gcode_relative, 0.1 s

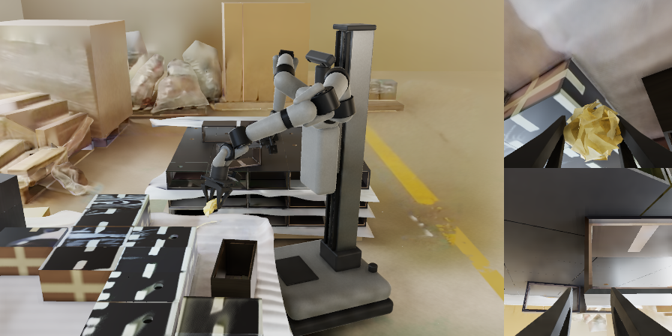R -3 -602 95, 1 -60 -80, 100 2 0, 31. L 489 230 192, 21 7 -98, -58 81 -7, 42. Camera 852 1648 851, -31 -89 -34, -94 33 0

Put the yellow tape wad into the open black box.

T1 G91 G1 X0.0 Y0.0 Z0.0 A0.0 B0.0 C0.0 S31.6
T2 G91 G1 X-1.2 Y13.9 Z0.7 A-0.3 B0.5 C2.0 S36.6
